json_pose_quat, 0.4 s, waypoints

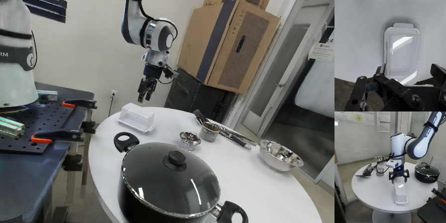R 398 214 124, -6 -12 -99, -49 -86 13, 82. Camera 270 -510 397, 30 88 -36, 94 -21 28
{"arm": {"position": [0.398, 0.214, 0.124], "rotation": [0.065, 0.965, -0.254, -0.015], "gripper": 0.082}}

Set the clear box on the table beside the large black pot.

{"arm": {"position": [0.392, 0.224, 0.081], "rotation": [0.065, 0.964, -0.255, -0.019]}}
